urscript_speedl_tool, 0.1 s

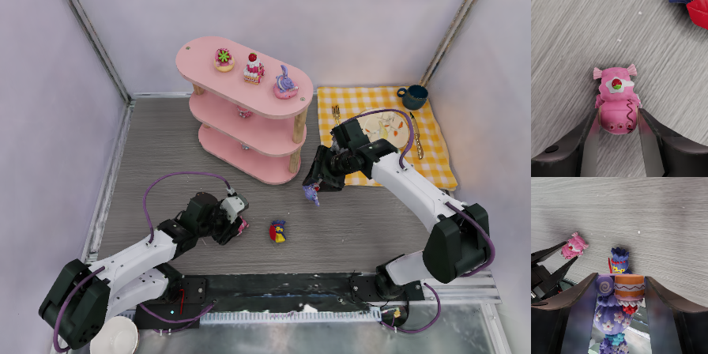R 126 805 439, -47 84 28, 84 52 -14, 40. L -110 920 354, 59 68 43, 59 -1 -81, 35. Camera 955, -1 87 50, 100 1 0

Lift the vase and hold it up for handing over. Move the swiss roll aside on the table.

speedl(in_tool([0.046, -0.020, -0.042, 0.20, -0.30, 0.55]), a=5) # right
rq_move(255) # right
speedl(in_tool([-0.020, 0.001, 0.018, 0.00, 0.00, 0.00]), a=5) # left
rq_move(255) # left
